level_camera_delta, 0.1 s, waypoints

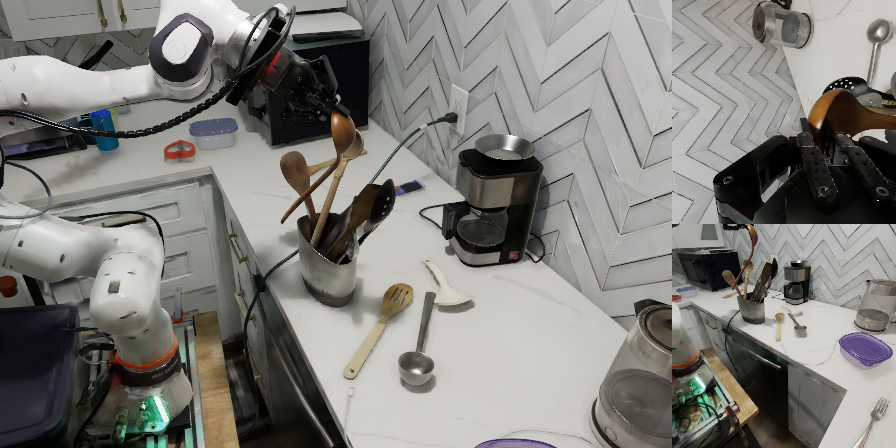R 2 379 913, 79 57 -21, -57 82 9, 12. Camera 835, -1 55 83, 100 1 0

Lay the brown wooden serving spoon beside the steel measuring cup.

R561528421509525529489
